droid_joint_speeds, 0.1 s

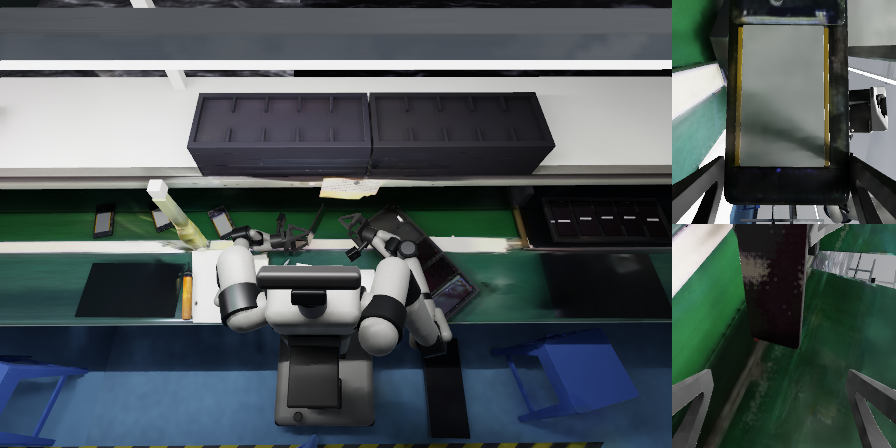R joints 28 39 5 -127 -71 -47 -17, 377 -89 183, 52 75 -41, 18 37 91, 89. L joints 8 17 3 -87 27 77 -79, 367 57 118, 14 -99 2, 2 2 100, 77. Camera -199 -39 1317, 46 -1 -89, -1 -100 1

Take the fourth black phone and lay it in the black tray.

[-0.08, -0.09, -0.12, 0.07, -0.08, 0.01, 0.00, 0.00, -0.01, -0.08, -0.08, 0.14, 0.11, 0.05, -0.16, 0.28]
